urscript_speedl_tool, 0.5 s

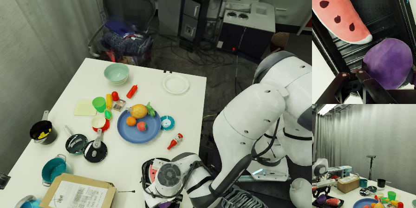R 39 927 158, 0 100 -1, 96 0 -27, 59. Camera 975, 0 81 58, 100 0 0

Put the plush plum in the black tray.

speedl(in_tool([0.000, 0.000, 0.005, -0.01, 0.01, 0.00]), a=5)
rq_move(15)
